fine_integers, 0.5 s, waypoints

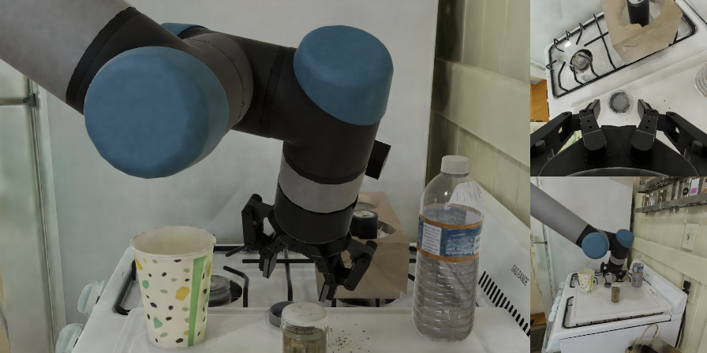R 532 63 131, 3 53 -84, 81 -51 -29, 58. Camera 347 -569 429, 22 94 -27, 97 -23 0
53159,6269,13081,-23443,-11876,-3886,5770

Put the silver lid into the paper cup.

53238,6675,11527,-13766,-18337,-6022,5819
